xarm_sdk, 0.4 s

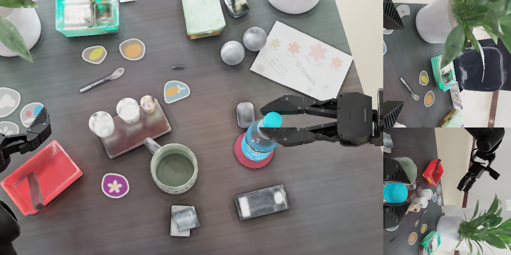R 385 -114 225, 17 93 -34, 98 -18 0, 30. L 474 345 187, 78 -22 -59, -26 -97 1, 108. Camera 182 41 967, 27 -2 -96, -9 -100 0
right.set_servo_cartesian([385.4, -114.4, 225.3, 179.4, -70.2, 80.5])
right.set_gripper_position(235)
left.set_servo_cartesian([474.2, 345.2, 186.5, 179.0, -53.9, -14.2])
left.set_gripper_position(850)

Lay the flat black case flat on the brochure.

right.set_servo_cartesian([385.1, -114.7, 222.2, 179.9, -70.2, 80.1])
right.set_gripper_position(477)
